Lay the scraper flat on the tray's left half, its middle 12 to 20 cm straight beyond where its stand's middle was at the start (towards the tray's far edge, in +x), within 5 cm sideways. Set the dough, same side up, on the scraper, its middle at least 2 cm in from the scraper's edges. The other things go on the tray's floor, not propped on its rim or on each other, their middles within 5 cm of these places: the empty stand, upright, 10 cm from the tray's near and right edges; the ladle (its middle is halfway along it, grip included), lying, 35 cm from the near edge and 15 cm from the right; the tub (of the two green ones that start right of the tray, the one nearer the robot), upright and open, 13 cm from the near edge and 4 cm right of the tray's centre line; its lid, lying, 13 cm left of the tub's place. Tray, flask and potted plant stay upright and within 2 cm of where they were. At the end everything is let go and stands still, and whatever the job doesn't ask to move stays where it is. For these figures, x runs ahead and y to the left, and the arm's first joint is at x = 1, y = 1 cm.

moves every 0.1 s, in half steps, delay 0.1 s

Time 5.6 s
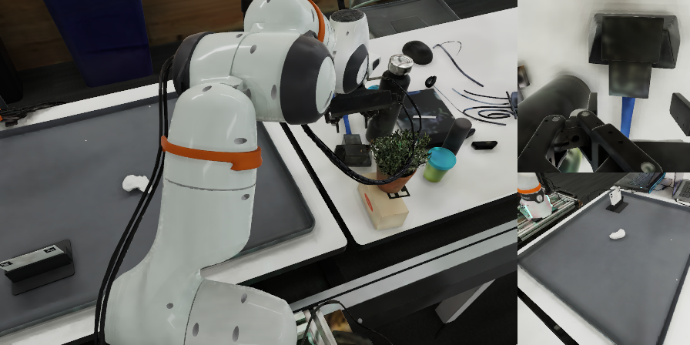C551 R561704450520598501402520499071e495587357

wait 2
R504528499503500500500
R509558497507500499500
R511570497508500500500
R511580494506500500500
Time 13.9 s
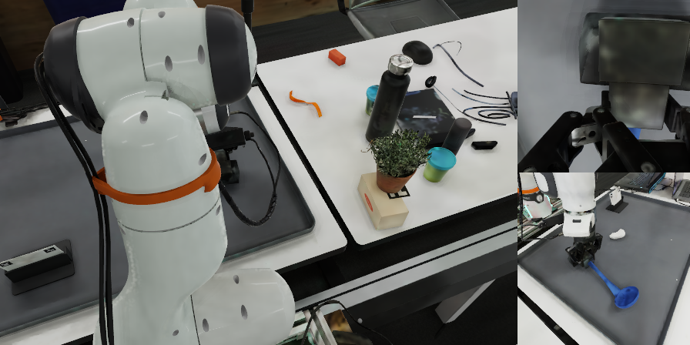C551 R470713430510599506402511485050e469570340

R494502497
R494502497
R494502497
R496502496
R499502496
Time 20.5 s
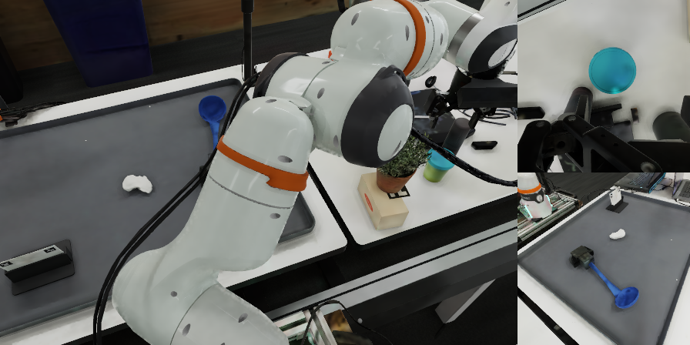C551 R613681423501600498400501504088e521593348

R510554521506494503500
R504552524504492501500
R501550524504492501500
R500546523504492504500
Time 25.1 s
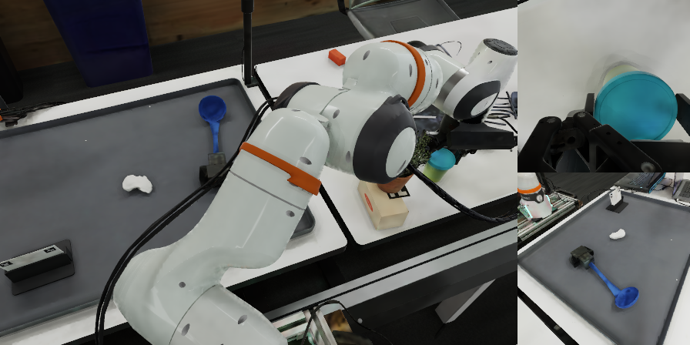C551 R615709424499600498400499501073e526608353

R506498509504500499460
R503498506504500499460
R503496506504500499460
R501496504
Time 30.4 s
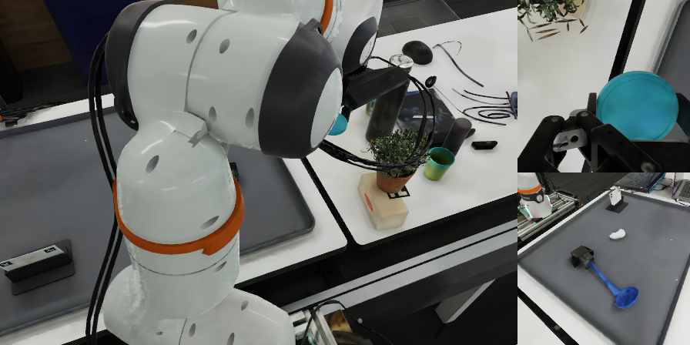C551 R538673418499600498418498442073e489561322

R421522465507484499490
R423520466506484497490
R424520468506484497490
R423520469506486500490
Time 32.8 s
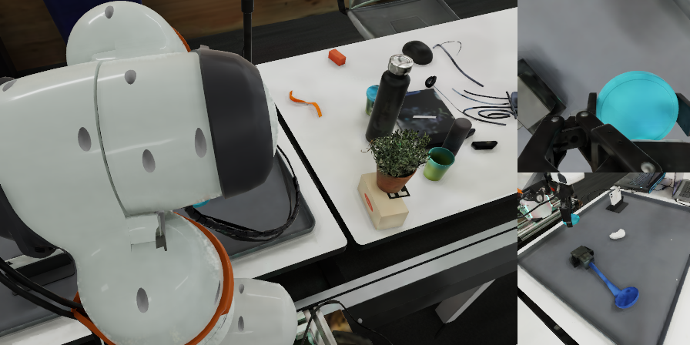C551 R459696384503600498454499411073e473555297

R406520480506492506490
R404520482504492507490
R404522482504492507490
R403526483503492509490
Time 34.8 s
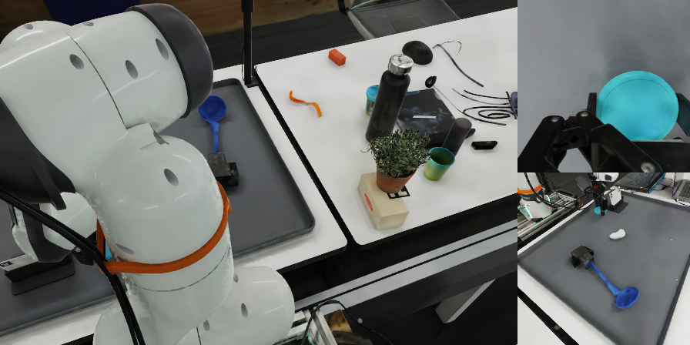C551 R410714363502600500481501402073e462559315

R474526519500504506490
R477528522500504506490
R479530521500506506490
R479530521499506504490
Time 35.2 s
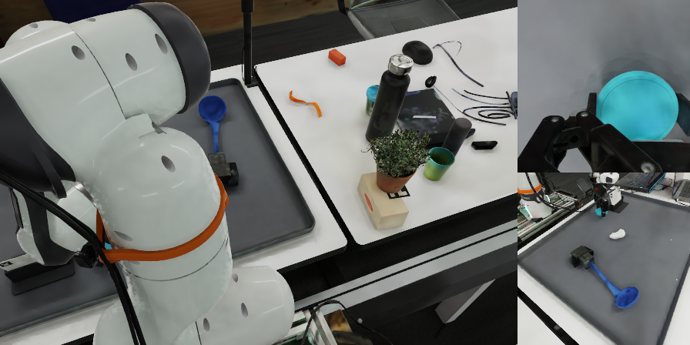C551 R409716363502600501481501402073e461560318

R479526521499506504490
R480520522500504506490
R480514522500504506490
R483510522500504506490
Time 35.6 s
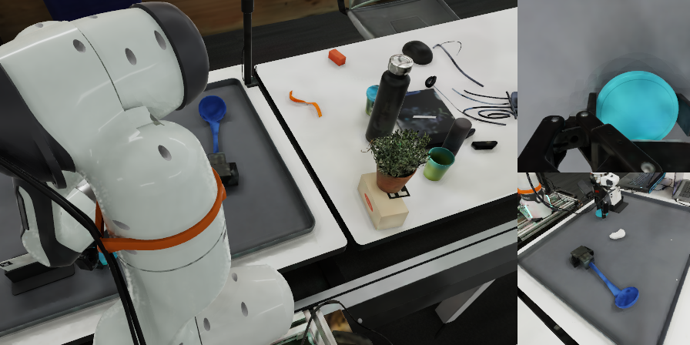C551 R409718363502600500481500402073e461562321

R483508522501504504490
R484508524501504504490
R487508518
R491508511
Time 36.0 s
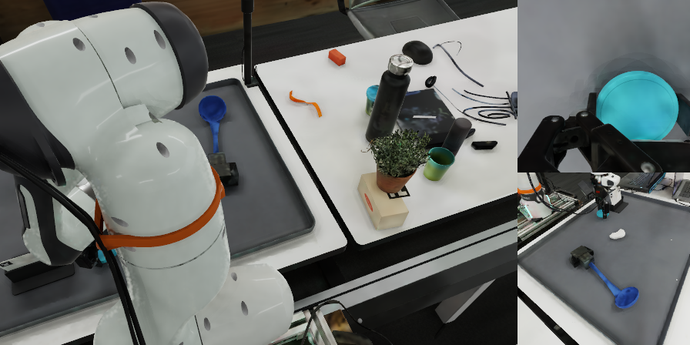C551 R407719365501600501480501402073e460562322

R494506506
R499502501
R500500500
hold
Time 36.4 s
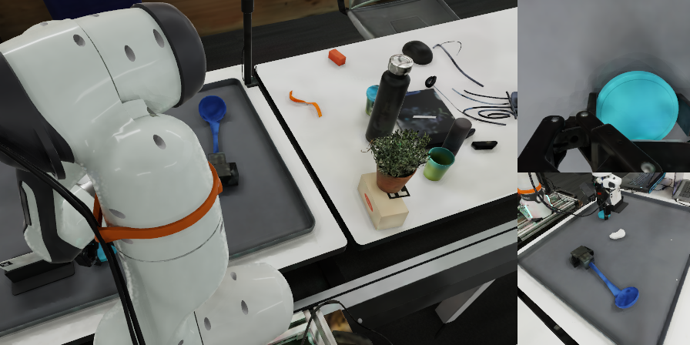C551 R407720366500600500479500402073e459563324

R501496499
R501496499
R501496499
R503496500
R503496500
R503496500
R503496500
R503496500
R503496500
R504498499
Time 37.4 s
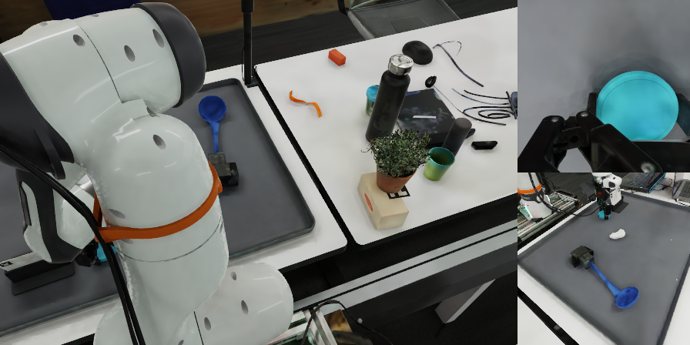C551 R406720366500600500479500402073e459563324

R503498497
R504500496
R504500496
R503500497
hold
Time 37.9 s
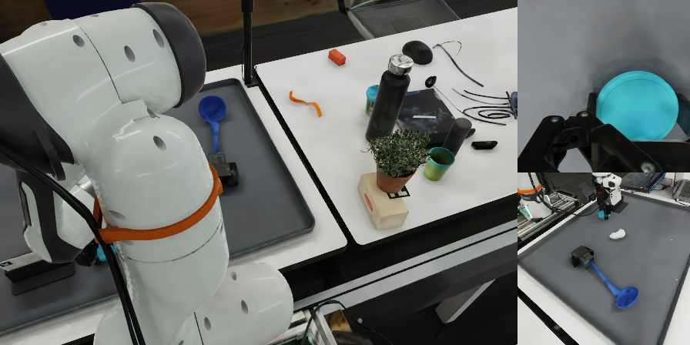C551 R407720366500600501479501402073e459563324

hold
hold
R500500500500500500515
R500500500500500500515
R500498500500500500515
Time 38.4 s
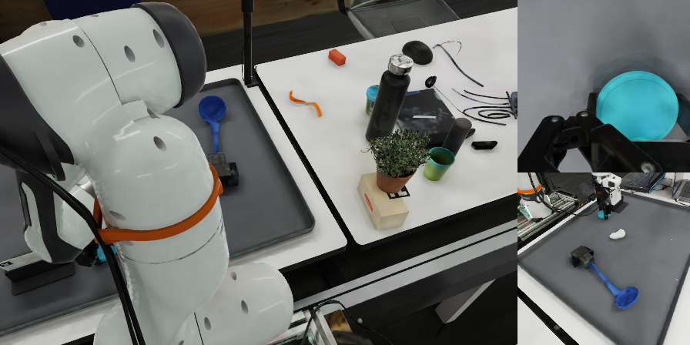C551 R407719366500600501479501402077e459563324

R500498500500500500511
R499470499
R500444497
R490416490501492499460
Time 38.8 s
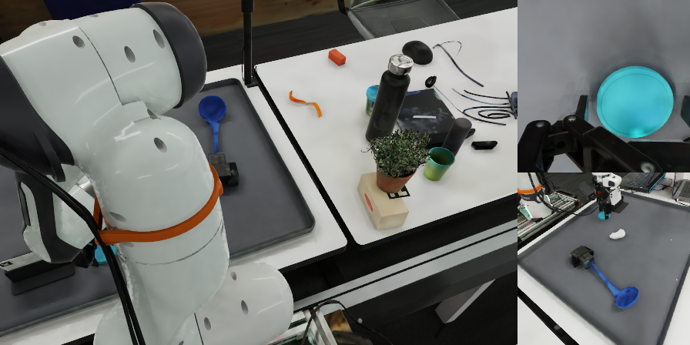C551 R406718366499600501478500402088e460561320

R485396484506482500460
R472396474510472499460
R467402466514466500466
R460412458516462499475
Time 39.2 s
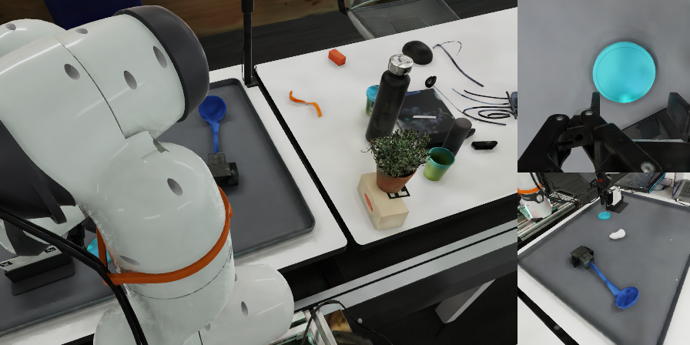C551 R401704364498600505487505401058e463558307

R457420456516460499484
R453426454516460499493
R450430454514460500500
R444436451514458500500
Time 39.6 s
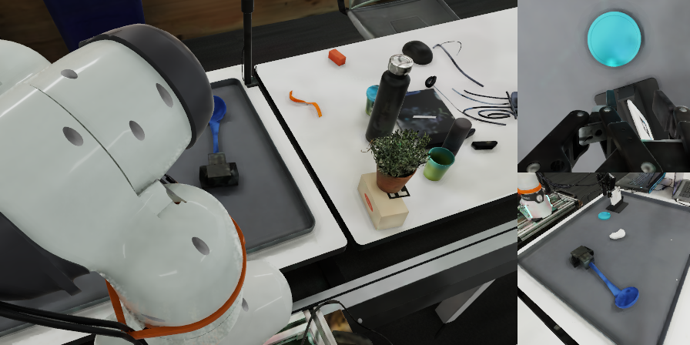C551 R393692358496599514506515401041e467556293

R440440450514458500500
R440452453513462499500
R447462460510468499500
R455472468509472497500
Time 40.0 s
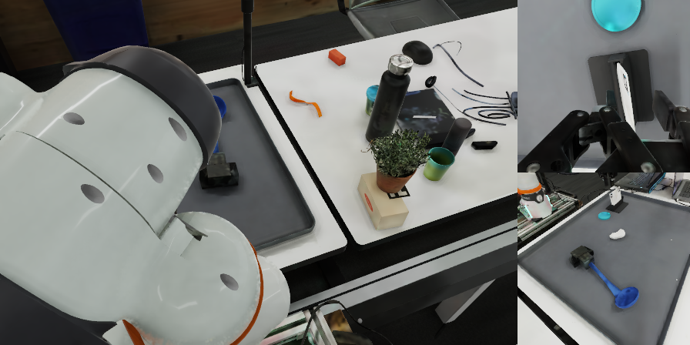C551 R385685351492597521522523405041e470556285

R462478478506476497500
R465490487503480497500
R468500492503484497500
R470508495501486499500
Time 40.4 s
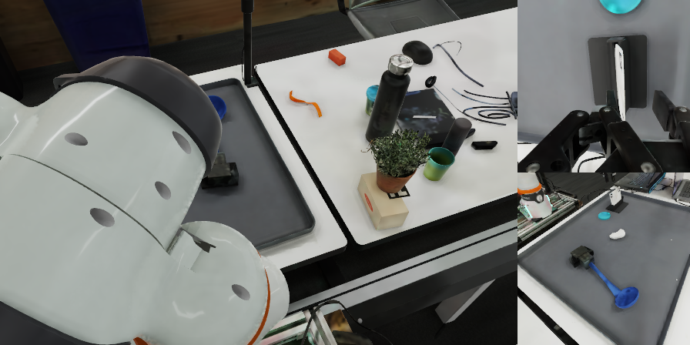C551 R381683348491596525530526408041e471556283

R469512497501488499500
R466516500500490500500
R462518501499490501500
R462518501497492503500
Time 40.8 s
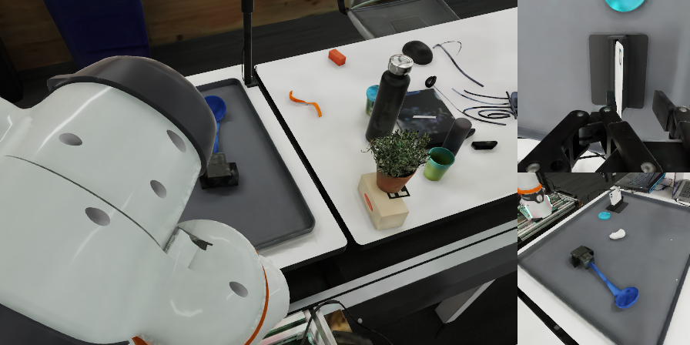C551 R380684347492596526536528411041e470556283

R465514501497494503500
R469510502
R470506504
R472504502
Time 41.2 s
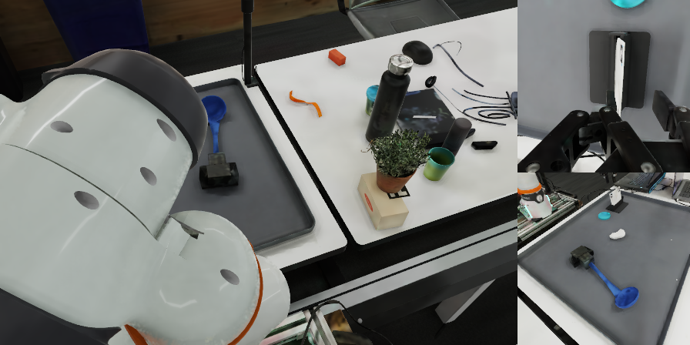C551 R379685347491596526537528411041e468556285

R473504504
R477506503
R484506501
R492504500
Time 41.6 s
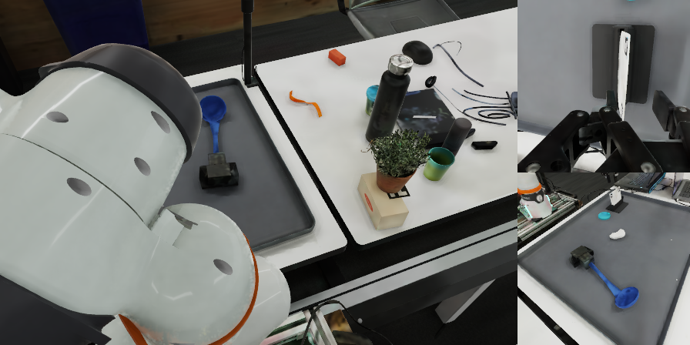C551 R376685348490596525537527411041e467556287

hold
hold
R503498500
R503496500
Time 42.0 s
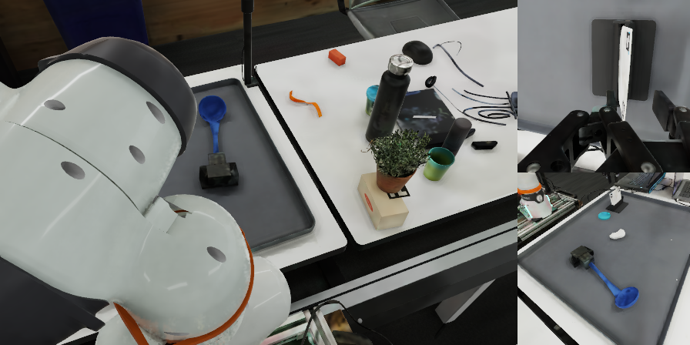C551 R375686347490596524538527411041e466556289

R503496500
R504496501
R504496501
R504496501
R504496501
R506498500
R504498499
R504500499
R506502497
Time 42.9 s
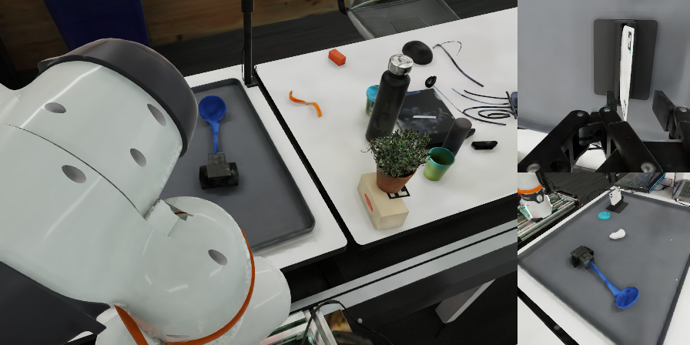C551 R375685348489596525537527411041e466556288

R506504497
R506502497
hold
hold
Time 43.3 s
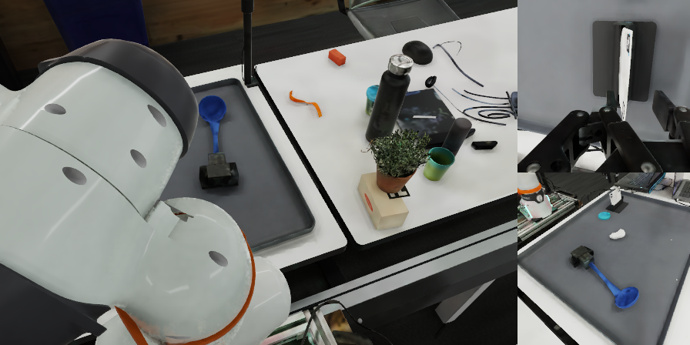C551 R376686348490596525537527411041e466556288

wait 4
R496530507
R491558517
R487572521
R480592525496502504500
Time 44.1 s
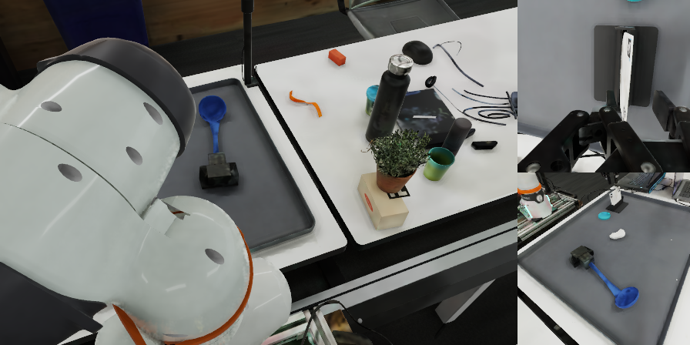C551 R377688349491596528538529412041e465556291

R471600525491502506500
R466590522490502507500
R460574516487502507500
R459558512487502507500
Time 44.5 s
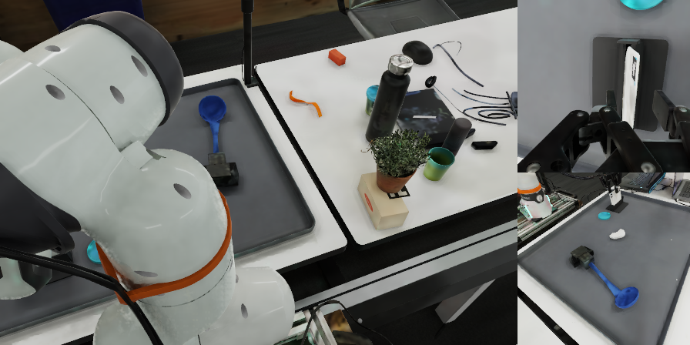C551 R378701352492595529538530412041e459558307

R465536509490500507460
R474522508494500506460
R482512507496500504460
R486504505497500503469
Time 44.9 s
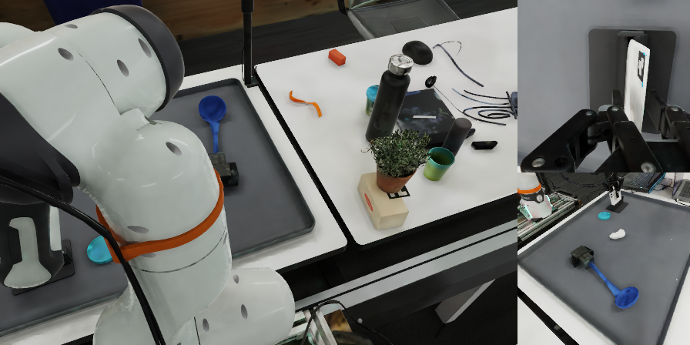C551 R375705353491596526537528411021e457561316

R487502504497500503479
R490502504497500503488
R490502504
R491500503
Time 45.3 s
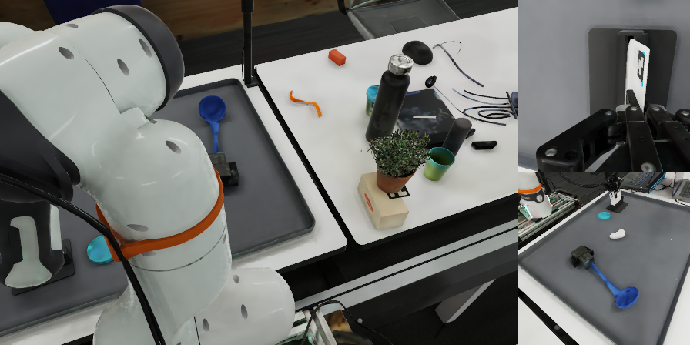C551 R375705353491596526537528411003e458561316

R491500503
R493500501
R494480497
R497462491
R502442487
R507430487
R513422487506496503497
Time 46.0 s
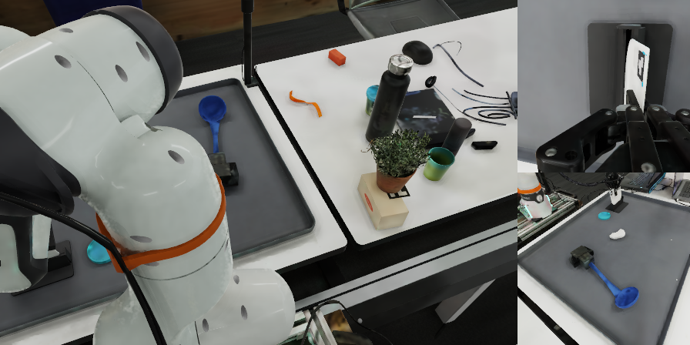C551 R374700350491597522535524409003e459559309

R517422489507494502497
R517442495508494500497
R517462500507494499497
R515482507504496499497
